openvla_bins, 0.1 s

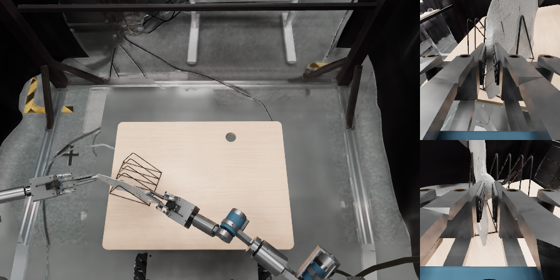R -228 211 1274, -77 -29 57, 50 -82 26, 8. L -470 152 1303, 88 -16 44, 27 94 -19, 9. Camera 1419, -1 -42 -91

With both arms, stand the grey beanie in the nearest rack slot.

128 129 128 128 128 128 0 128 129 129 128 128 128 0
